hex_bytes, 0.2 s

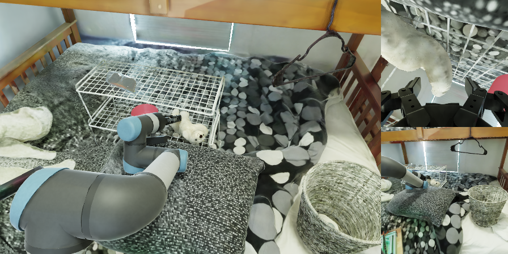R -73 712 764, 42 52 74, -89 38 25, 70. Camera 938, 1 71 71, 100 -1 0

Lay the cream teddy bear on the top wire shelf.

8067FE7FF7F87FD7FAA6B
